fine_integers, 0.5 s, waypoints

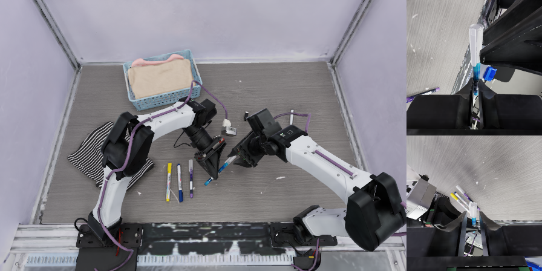R 223 -96 124, 31 37 -88, -61 -63 -48, 25. L 171 -33 111, -62 -59 -51, -35 -37 86, 8. Camera -159 -9 949, 49 1 -87, 0 -100 -2
22294,-9618,12378,-24674,9822,-2152,2493,17087,-3313,11069,19851,-8205,-4902,834

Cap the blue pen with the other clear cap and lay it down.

25493,-12725,21644,-25374,9241,-3461,3512,16813,-3062,11138,19912,-8112,-5116,0
